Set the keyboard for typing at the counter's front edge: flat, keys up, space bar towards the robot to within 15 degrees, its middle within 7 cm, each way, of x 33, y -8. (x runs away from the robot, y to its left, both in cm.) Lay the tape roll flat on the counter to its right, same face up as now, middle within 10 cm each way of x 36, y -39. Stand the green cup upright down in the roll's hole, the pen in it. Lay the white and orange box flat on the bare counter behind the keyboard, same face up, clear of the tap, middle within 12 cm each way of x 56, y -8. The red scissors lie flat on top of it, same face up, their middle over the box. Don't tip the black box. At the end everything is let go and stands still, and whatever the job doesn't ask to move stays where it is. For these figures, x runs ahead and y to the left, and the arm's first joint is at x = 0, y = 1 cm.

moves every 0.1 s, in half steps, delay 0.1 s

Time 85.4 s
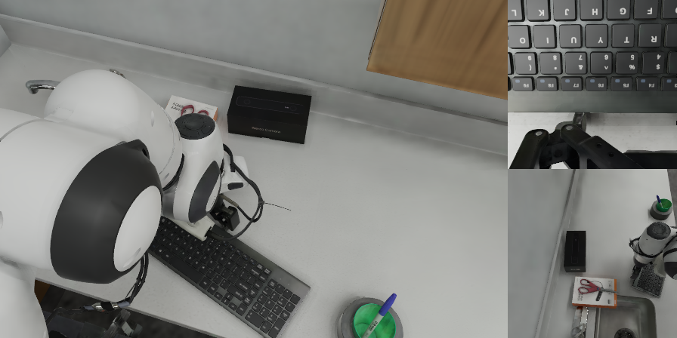C558 R469734356499600498416501555082e451578290

R453486455504476500500
R453486455504476498500
R455486452504476498500
R455486452504476500500
R455486452504476500500
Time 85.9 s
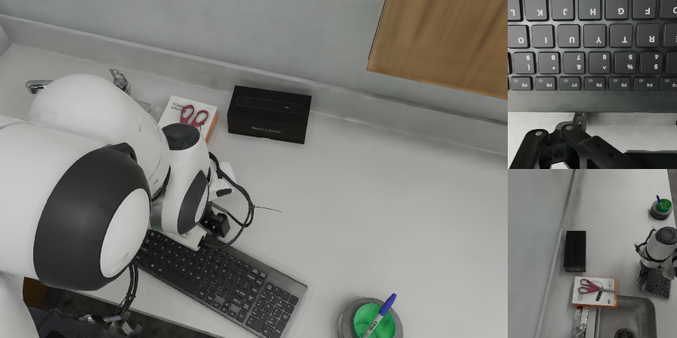C558 R464733350500600498411501545082e449575287

R464486461504482500500
R468486463504482500500
R470486467506484499500
R470486467506484497500
R475486472504486498500
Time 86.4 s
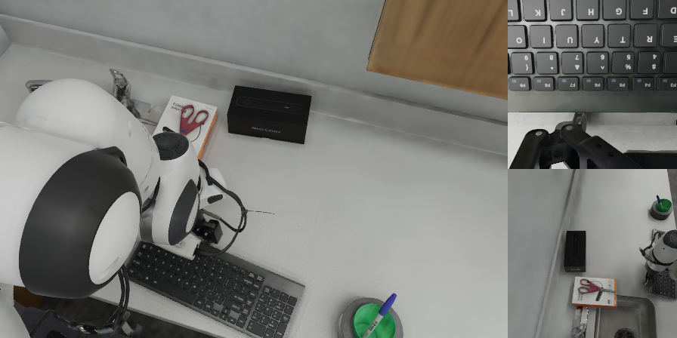C558 R460733346499600498408500538082e448574285

R475486472504486498500
R475486474504486500500
R475486472504486500500
R475486472506486499500
R477486474506488499500
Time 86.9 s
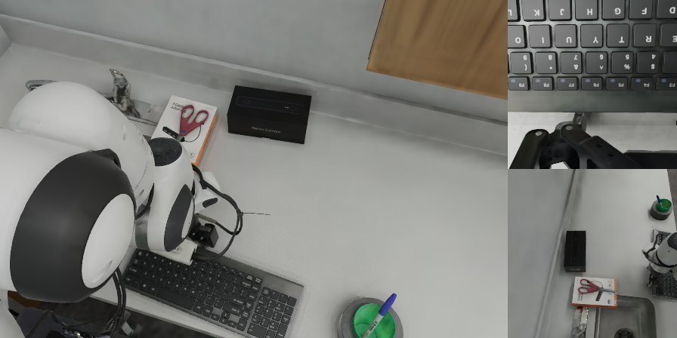C558 R458733343500600498406500534082e447573284

R480486480506490499500
R482486484504492500500
R484486486504492500500
R485486487504492500500
R487486487504494500500
